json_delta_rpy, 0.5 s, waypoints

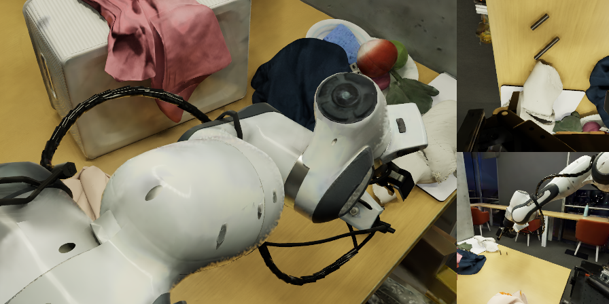R 839 -8 137, 45 6 -89, -12 99 1, 88. Camera 234 -299 947, 45 46 -76, 71 -70 0

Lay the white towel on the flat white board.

{"done": true}
